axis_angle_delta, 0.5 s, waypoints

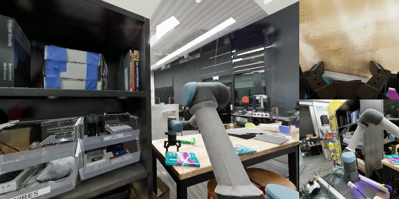R 657 -115 15, 0 0 -100, -36 -93 0, 85. Camera -71 473 459, 89 -45 2, -45 -89 -1

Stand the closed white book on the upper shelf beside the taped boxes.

position: -2.5 3.5 -0.2; rotation: 0.00 0.02 1.00 11.8; gripper: 8.5
